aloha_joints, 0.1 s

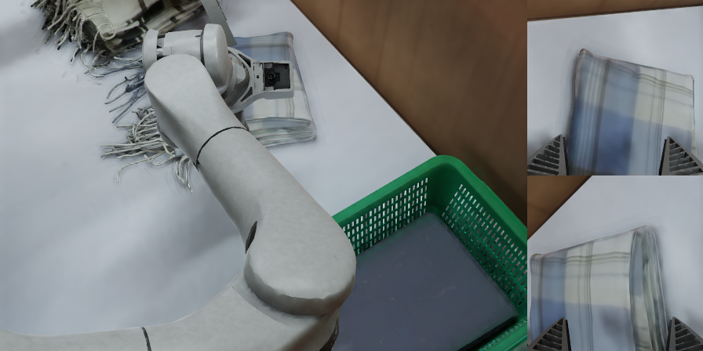R joints 27 -22 -101 -106 160 33 -55, 525 129 86, 38 29 -88, -46 -77 -45, 87. L joints -19 52 72 -59 -58 67 -48, 582 272 88, 12 -50 -86, -34 -83 44, 86. Camera 141 -482 1079, 29 43 -85, 82 -57 0
[-0.331, 0.900, 1.258, -1.037, -1.019, 1.177, -0.831, 0.72, 0.463, -0.382, -1.770, -1.853, 2.792, 0.585, -0.957, 0.72]

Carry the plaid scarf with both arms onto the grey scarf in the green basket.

[-0.306, 0.865, 1.270, -0.987, -1.007, 1.128, -0.835, 0.72, 0.435, -0.352, -1.785, -1.787, 2.788, 0.550, -0.923, 0.72]
